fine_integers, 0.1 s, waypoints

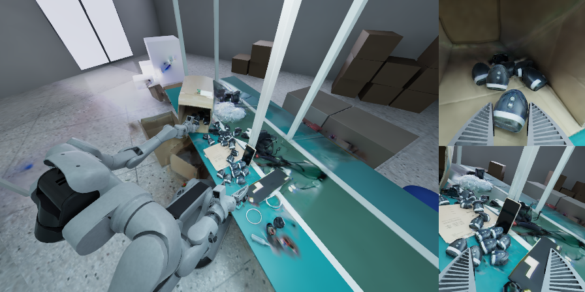R 356 -255 186, 92 1 -40, 14 -94 31, 119. L 775 325 62, 82 25 -51, 20 -97 -14, 57. Camera -2 -358 871, 59 33 -73, 50 -87 1
35592,-25533,18552,24451,4267,16104,11868,77450,32504,6202,-25442,-1600,-14125,5694

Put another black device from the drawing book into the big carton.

35592,-25533,18552,24451,4267,16104,11867,79540,33717,6472,-25365,-1610,-14211,5348
